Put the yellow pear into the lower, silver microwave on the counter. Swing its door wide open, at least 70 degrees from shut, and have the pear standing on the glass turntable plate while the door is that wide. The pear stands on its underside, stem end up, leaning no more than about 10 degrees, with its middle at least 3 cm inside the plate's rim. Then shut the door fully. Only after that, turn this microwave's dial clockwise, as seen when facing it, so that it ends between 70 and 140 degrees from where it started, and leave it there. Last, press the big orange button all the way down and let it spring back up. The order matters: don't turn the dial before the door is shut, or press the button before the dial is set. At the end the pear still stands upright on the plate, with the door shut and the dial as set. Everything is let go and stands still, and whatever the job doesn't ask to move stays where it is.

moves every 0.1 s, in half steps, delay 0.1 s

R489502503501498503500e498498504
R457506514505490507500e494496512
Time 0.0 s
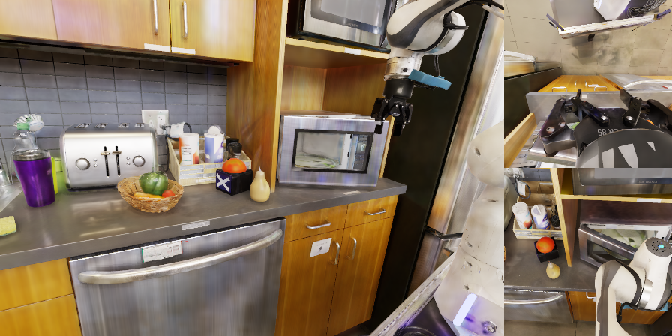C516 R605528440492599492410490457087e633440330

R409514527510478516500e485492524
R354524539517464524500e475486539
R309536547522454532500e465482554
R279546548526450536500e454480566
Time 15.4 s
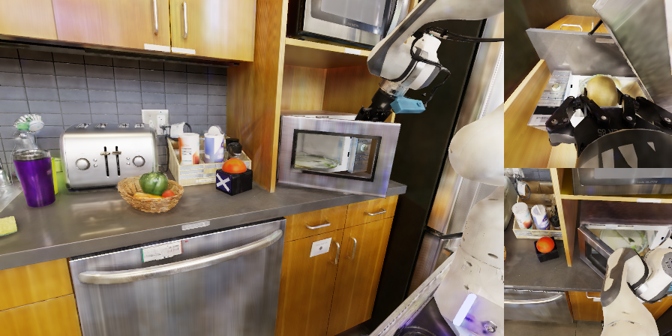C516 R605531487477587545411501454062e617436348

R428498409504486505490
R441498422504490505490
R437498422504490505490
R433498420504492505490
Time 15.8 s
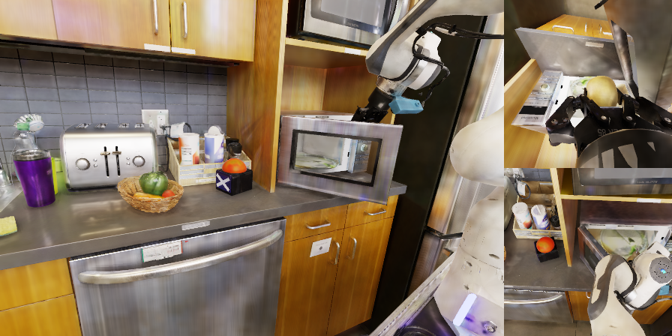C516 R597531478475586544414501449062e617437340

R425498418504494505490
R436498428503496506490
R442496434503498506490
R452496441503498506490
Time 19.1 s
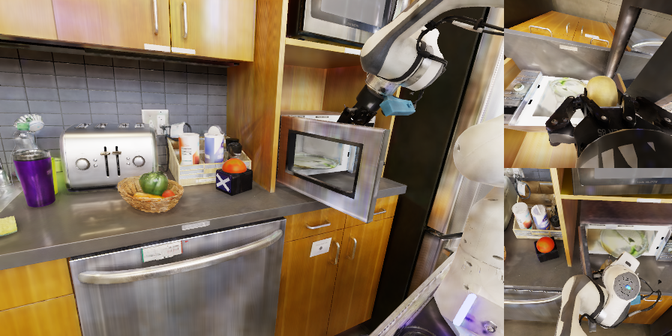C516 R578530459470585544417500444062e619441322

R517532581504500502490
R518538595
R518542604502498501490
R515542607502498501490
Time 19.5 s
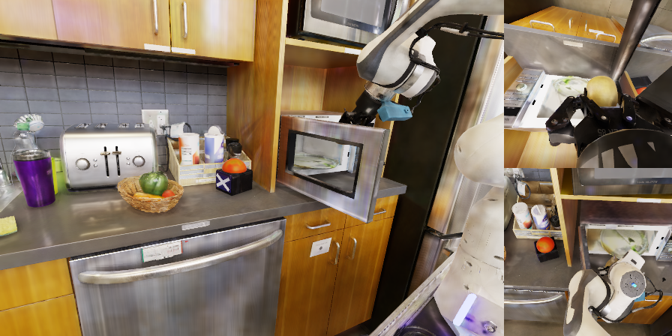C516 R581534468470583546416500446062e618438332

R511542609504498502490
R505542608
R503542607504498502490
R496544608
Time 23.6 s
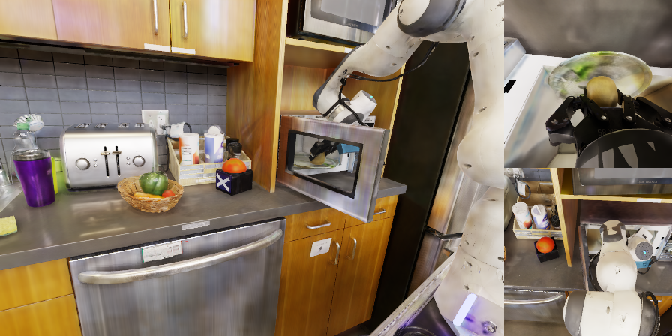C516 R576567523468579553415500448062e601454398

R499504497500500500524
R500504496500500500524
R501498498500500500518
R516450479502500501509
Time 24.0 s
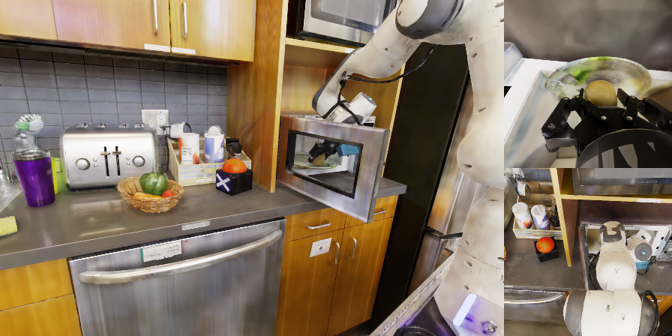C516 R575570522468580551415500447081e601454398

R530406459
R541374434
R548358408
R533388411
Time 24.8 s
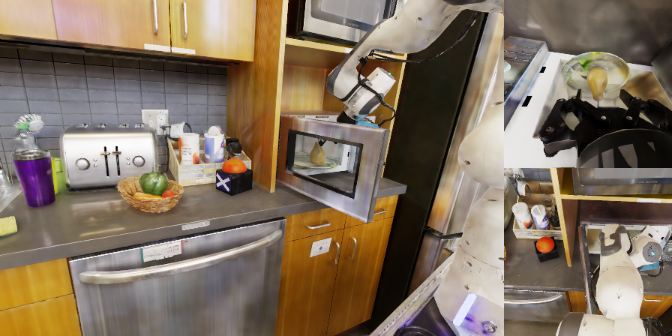C516 R582547512468579552417503444087e608442379

R486414387490484497500
R482416383490482497500
R479416379489478494500
R474408372488474494500
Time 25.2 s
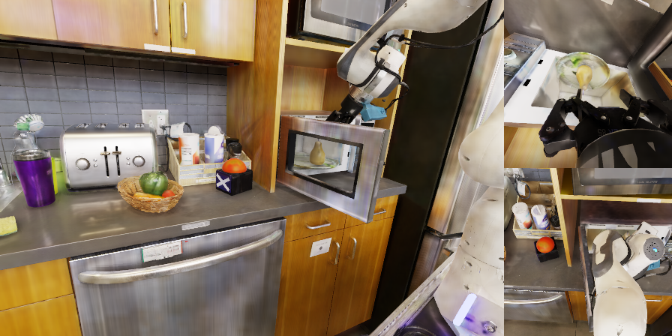C516 R578534498464582545424503435087e614437363

R472398366488472492500
R473392362488472492500
R475394361489472490500
R479396363489472490500
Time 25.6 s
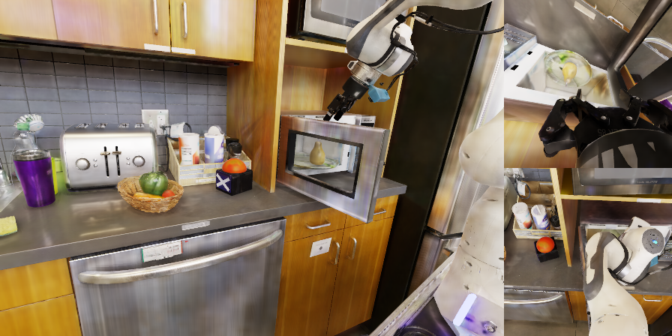C516 R572520483460585534437501423087e619436349

R483398367490474488500
R493428404492484489500
R504454441495494493500
R511480470497500494500
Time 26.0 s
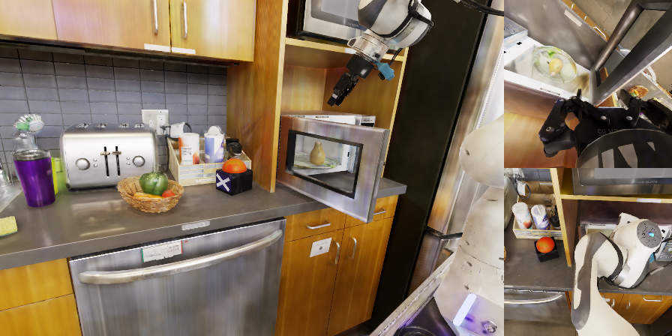C516 R567507467459588525449500414087e622438336

R515496485496504495500
R514500489496504495500
R514500491497504496500
R513498493
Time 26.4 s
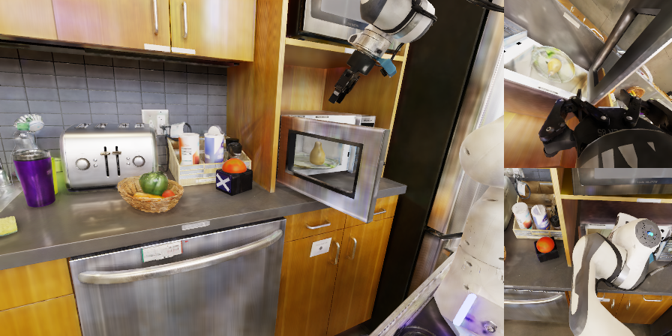C516 R568506465460589524449500414087e623438334

R510496494
R507494495
R505494496
R502496496
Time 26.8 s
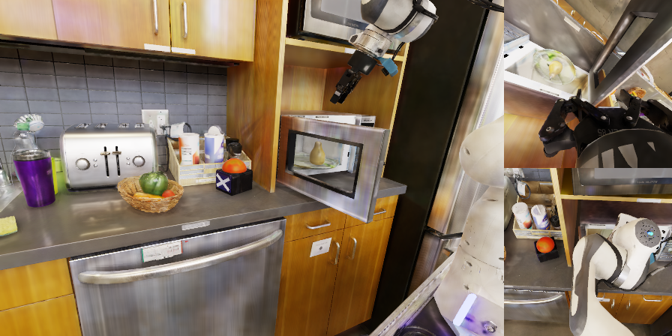C516 R569506465461589524448500415087e623438333

hold
hold
R498504499
R498504499
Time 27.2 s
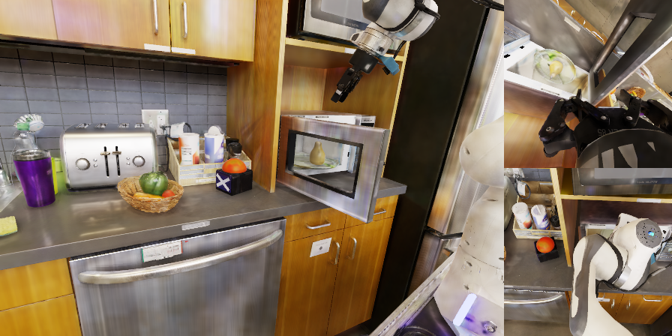C516 R569505464461589524448500415087e623438333

R498504499
hold
hold
hold
hold
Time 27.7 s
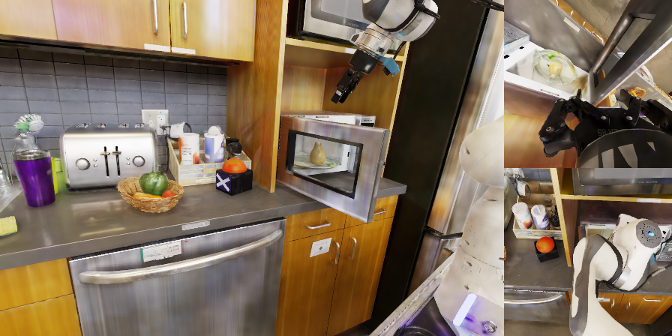C516 R569506464461589524448500415087e623438333

hold
R476500481499492497464
R454500458498484495464
R435502439498478495466
R448500448498480495476
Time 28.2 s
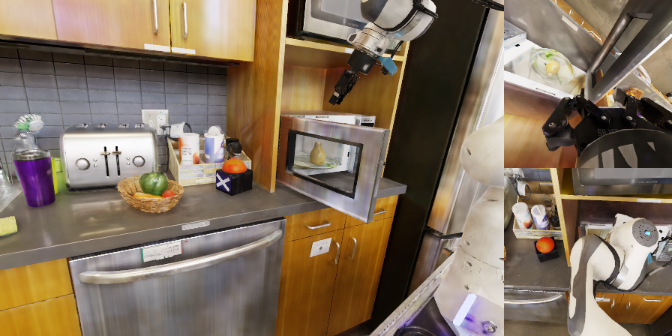C516 R566506462461590522451500413069e624438332

R450500445498480495485
R449502442499478493495
R440502433497474492500
R453502447499478493500
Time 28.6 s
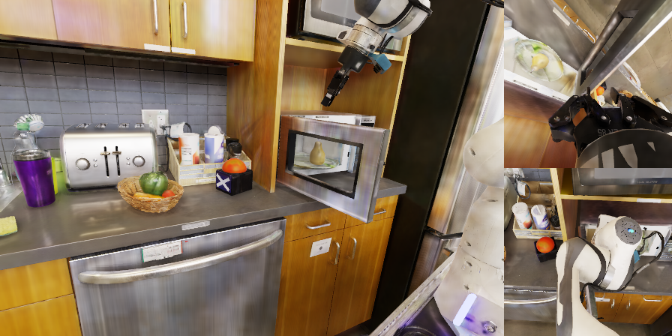C516 R557506454461591517460500408050e625439331

R453514447499478493500
R453526447499478493500
R447536441499478493500
R455556447500482496500
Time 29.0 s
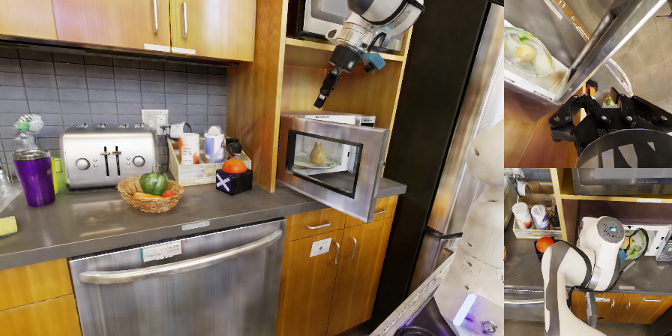C516 R549508446463592512469500405050e625439330

R467574460501488498500
R477588475502492501500
R484566487
R511554510503504506500
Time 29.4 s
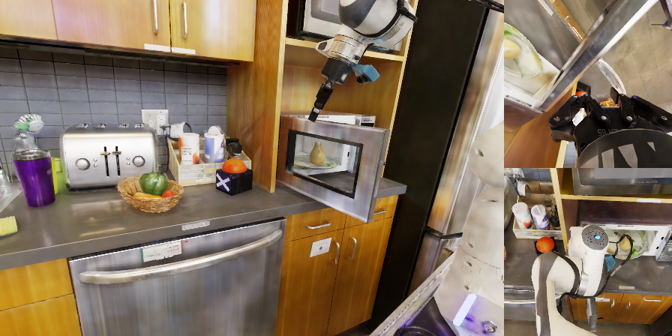C516 R545518439465593508475499403050e625439330

R534540531504512509500
R546536542505514512500
R564524551504518513500
R573512558504520513500
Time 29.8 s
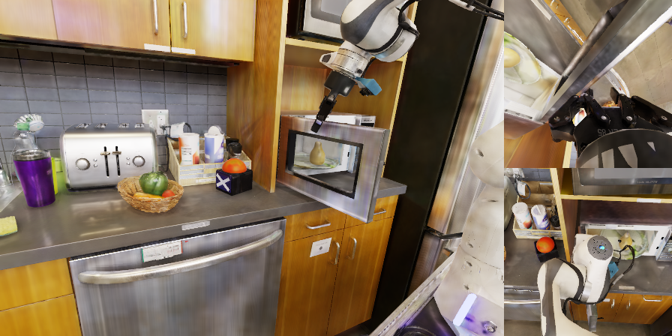C516 R549525441464593510471499404050e626439330

R586506565504522513500
R567506548503516511500
R565506547503516511500
R566504550505518512500
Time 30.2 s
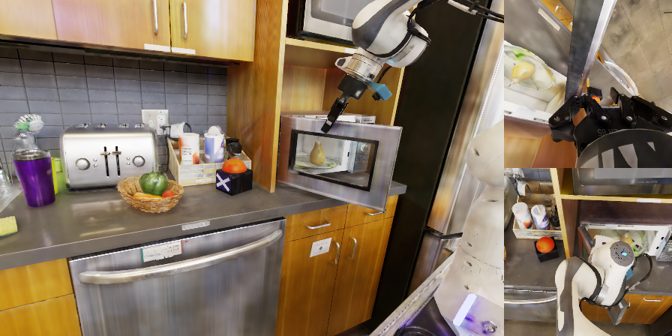C516 R559525448460591514462498408050e626439330

R572502560506522514500
R557502550505516512500
R561504556506518514500
R561504565508520515500
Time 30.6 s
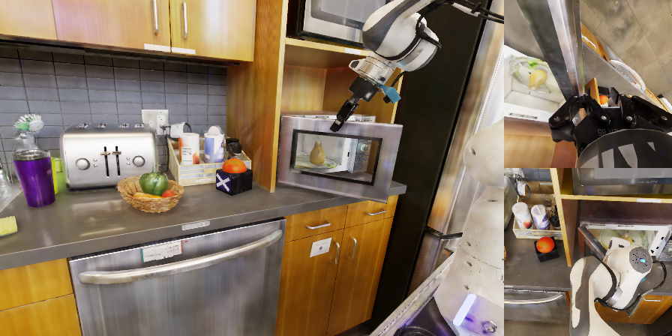C516 R568525454457588519453496412050e627439330

R566504577509524518500
R554508564507518513500
R556508570508520515500
R557508577509524518500
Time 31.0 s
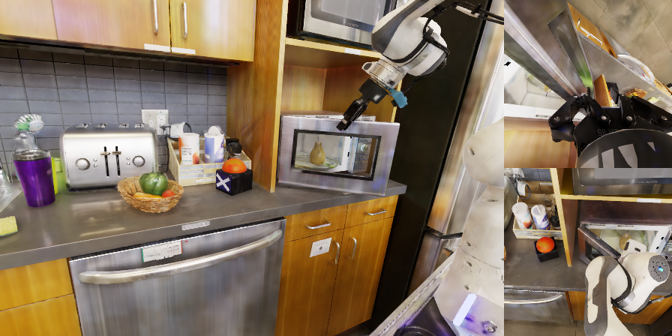C516 R576524461452584526445494416050e628439332

R560508583509526518500
R567510593510528521500
R566508599511528522500
R556502597512524520500
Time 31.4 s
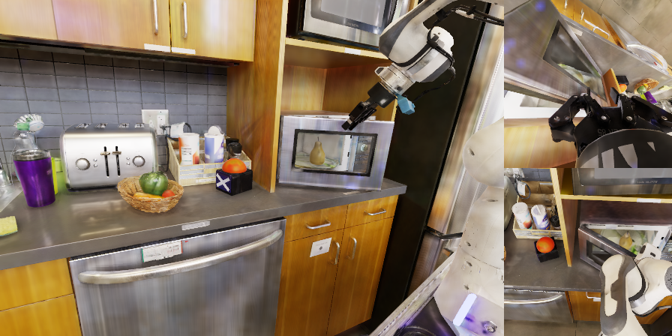C516 R584525470447578535436490424050e628438335

R552498604512526520500
R550496607513528523500
R543496599513524518500
R549498602513526518500
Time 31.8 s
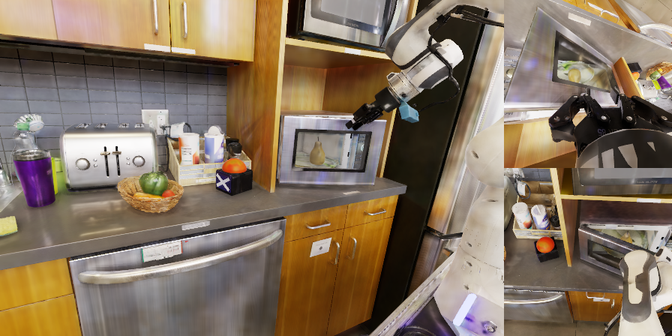C516 R591525480443569545428484432050e629437342

R553498606513528518500
R549498597512526515500
R552498604512526515500
R554498609514528516500
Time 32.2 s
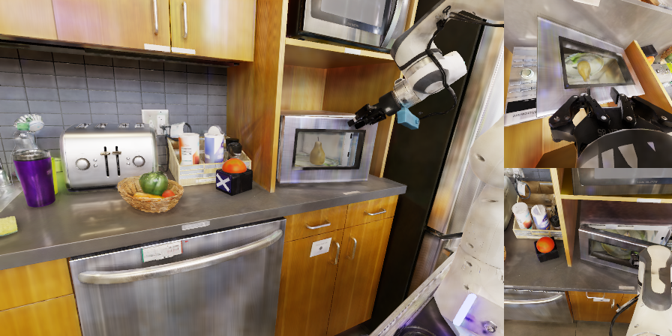C516 R598524491441559555423478441050e628437350

R549498605512526515500
R545500604511522513500
R536500600511518510500
R528500589510514507500
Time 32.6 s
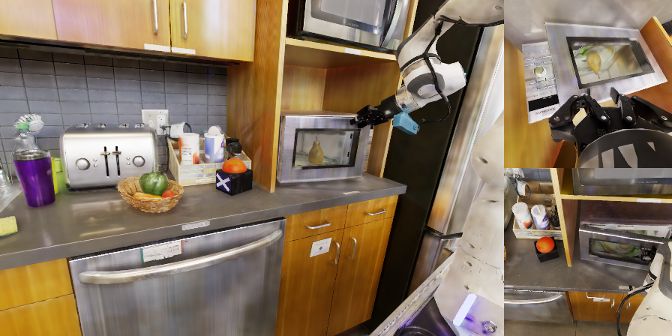C516 R604524502443551565418472450050e625437358

R523500582509512505500
R519500573507510504500
R516498565507508504500
R515498557508506502500
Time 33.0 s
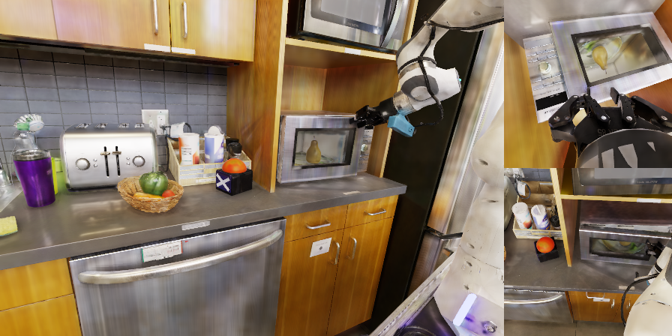C516 R606524510445547569416469455050e621438365

R514498552508506502500
R514500548506504501500
R508500545505504498500
R506500544505502498500
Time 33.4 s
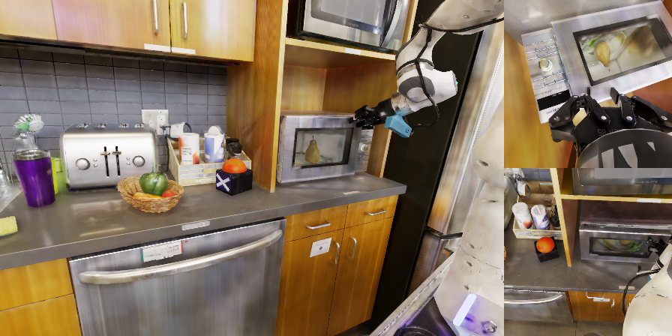C516 R607524514446545571416468456050e619439369

R504500540
R504500536
R505500530
R507500526
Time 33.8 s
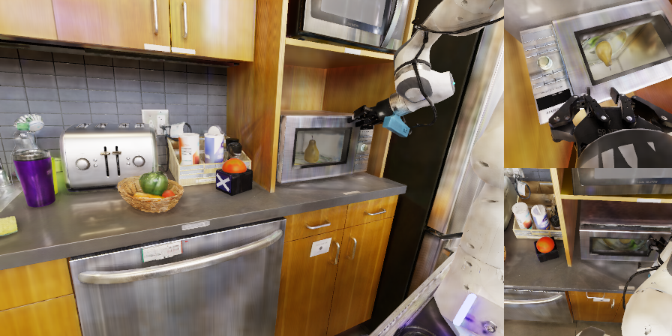C516 R607524516446545571416468456050e618439371

R506498523
R506498523
R505500521
R505502516
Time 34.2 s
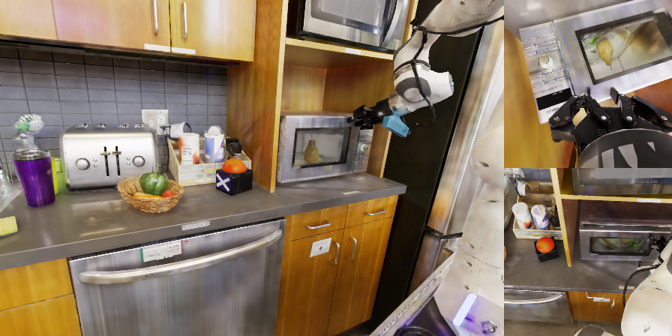C516 R607524517446544572416468457050e617439372

R500500500500500500500
hold
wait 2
R522516493503504506500
R546534485508508511500
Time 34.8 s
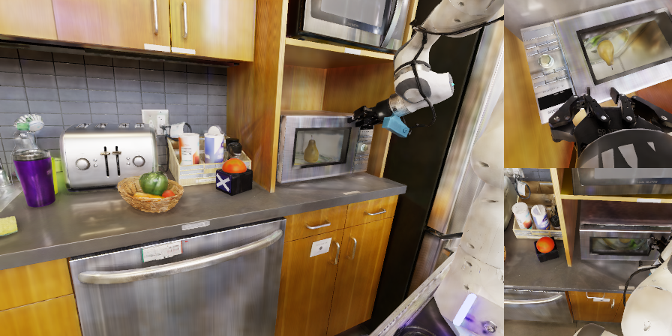C516 R608524518446544572416468457050e617440373

R562546480511510514500
R570566487515514519500
R569574497518516523500
R555568503515514519500
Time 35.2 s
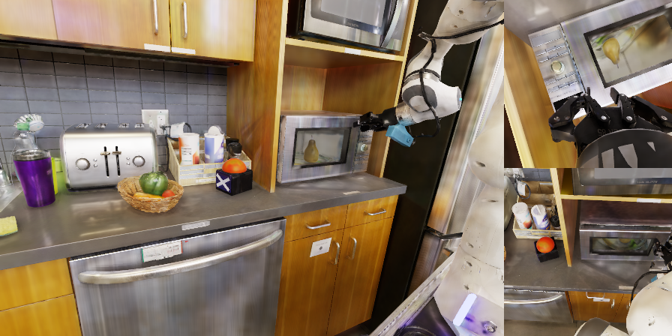C516 R616529518447535578416464459050e617441376

R554576510515516519500
R552578513516516522500
R547570513515516519500
R547572513513516518500
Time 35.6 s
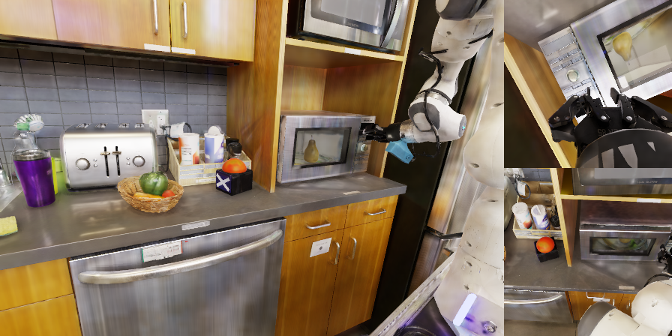C516 R624538520451521585417458463050e615445386

R543566513513514518500
R536558512511512517500
R530552511511510514500
R522540509506508510500
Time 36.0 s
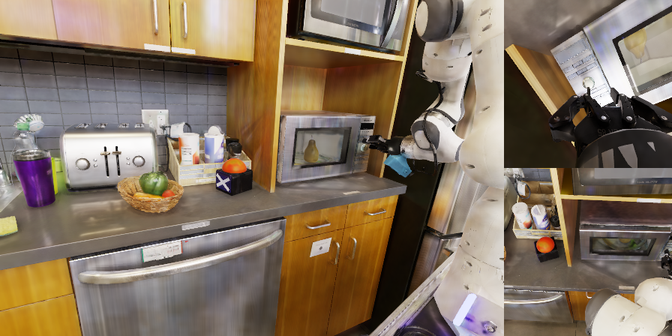C516 R630547522456510589419453465050e613451396

R510528516503504506500
R500518518
R494510520500502504500
R494510520
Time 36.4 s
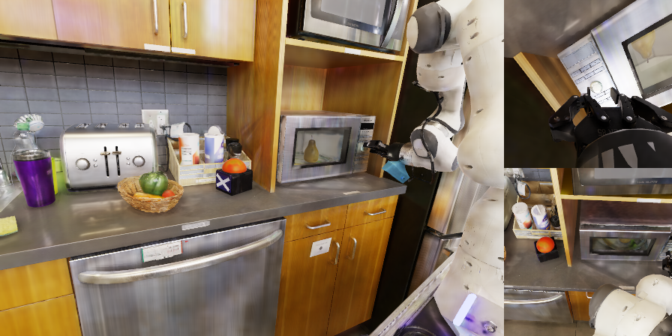C516 R632550525458506590419452466050e613455402

R495512518
R496514516
R497514514
R500514509497502505500
